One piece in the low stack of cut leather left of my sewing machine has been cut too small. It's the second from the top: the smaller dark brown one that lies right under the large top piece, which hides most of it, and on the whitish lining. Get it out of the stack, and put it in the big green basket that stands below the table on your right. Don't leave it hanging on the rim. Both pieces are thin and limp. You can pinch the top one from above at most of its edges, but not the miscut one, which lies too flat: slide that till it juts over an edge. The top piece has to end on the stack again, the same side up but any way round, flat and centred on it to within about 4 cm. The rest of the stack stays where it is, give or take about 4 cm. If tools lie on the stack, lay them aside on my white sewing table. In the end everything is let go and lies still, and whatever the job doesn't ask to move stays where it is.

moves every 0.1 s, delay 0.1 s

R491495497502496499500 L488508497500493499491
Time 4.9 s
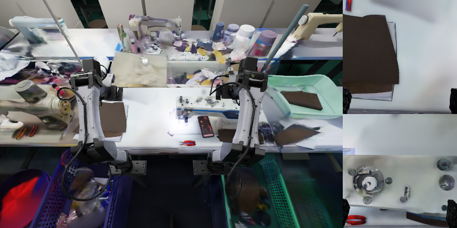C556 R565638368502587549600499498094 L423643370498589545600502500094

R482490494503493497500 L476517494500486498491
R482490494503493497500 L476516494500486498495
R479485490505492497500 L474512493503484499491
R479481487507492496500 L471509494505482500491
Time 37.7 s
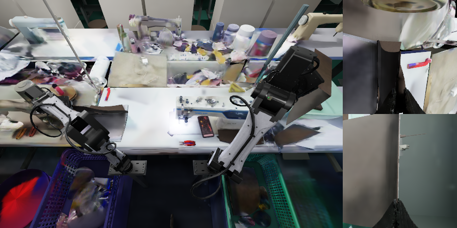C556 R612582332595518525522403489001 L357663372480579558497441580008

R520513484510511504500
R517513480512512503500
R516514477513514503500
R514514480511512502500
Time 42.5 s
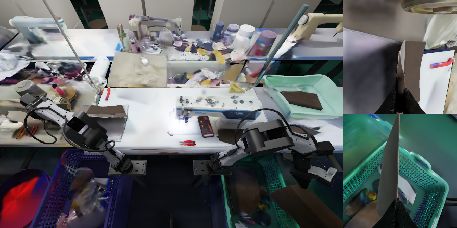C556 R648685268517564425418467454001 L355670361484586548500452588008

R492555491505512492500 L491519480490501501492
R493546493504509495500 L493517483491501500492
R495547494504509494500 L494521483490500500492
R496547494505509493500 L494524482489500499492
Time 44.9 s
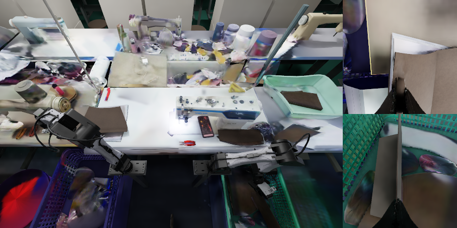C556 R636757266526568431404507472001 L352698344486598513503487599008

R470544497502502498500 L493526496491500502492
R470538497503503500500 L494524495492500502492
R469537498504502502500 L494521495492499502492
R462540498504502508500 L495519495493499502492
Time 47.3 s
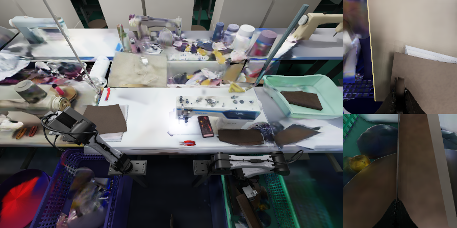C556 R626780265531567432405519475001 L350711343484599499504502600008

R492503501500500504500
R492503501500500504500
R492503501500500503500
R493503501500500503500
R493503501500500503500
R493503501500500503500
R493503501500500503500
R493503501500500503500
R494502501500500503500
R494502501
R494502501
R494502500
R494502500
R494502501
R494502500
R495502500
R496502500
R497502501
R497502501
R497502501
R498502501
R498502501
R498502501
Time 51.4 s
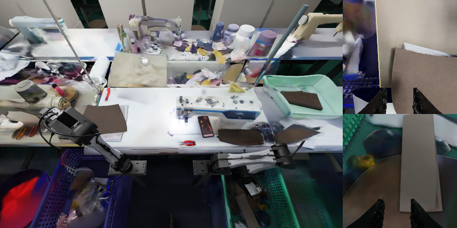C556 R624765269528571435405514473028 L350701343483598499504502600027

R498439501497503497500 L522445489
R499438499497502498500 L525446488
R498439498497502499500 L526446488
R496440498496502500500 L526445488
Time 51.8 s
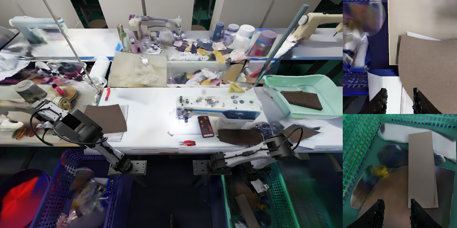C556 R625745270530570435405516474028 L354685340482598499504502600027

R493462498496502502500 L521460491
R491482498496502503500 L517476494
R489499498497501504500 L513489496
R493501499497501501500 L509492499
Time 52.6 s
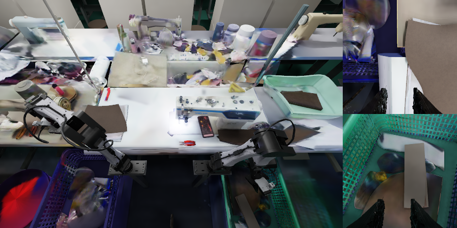C556 R622733270526570434404512475028 L359675338484599498504503600027

R504498499499501497500 L501494500
R504499500500500497500 L500497500
R503500500
R502501500
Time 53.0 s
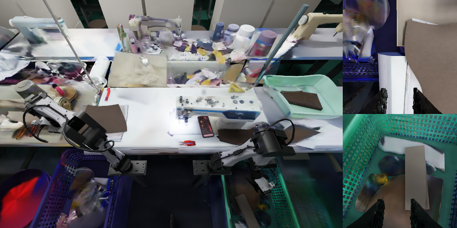C556 R623732270528568433404514475028 L360673338483599498504503600027

hold
hold
hold
hold
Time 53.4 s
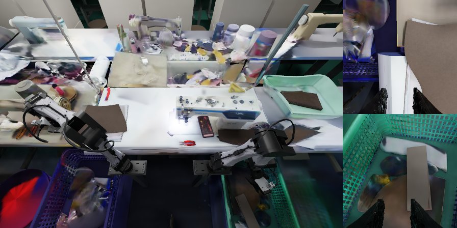C556 R623732270528568433404515475028 L360673338483599498504502600027

hold
hold
hold
hold
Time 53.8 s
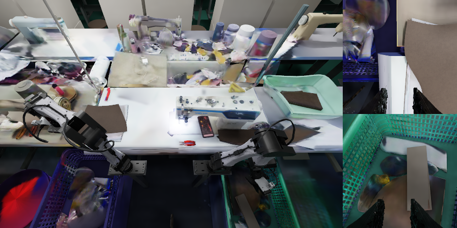C556 R623732270528568433404515475028 L360673338483599498504502600027

hold
hold
hold
hold
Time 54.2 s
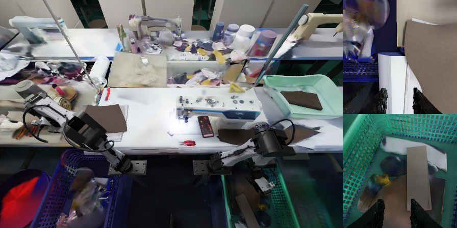C556 R623732270528568433404515475028 L360673338483599498504502600027

hold
hold
hold
hold
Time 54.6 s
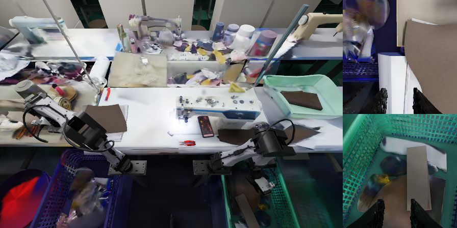C556 R623732270528568433404515475028 L360673338483599498504502600027

done
